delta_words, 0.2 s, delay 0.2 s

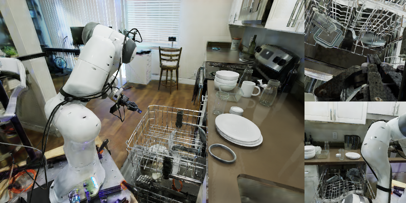R -78 564 882, 84 49 -24, 12 27 96, 0. Camera 484, 1 48 88, 100 -2 0

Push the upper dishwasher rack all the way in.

R left 39 down 50 away 6 tipnear 1 cw 1 tipleft 3 close 1
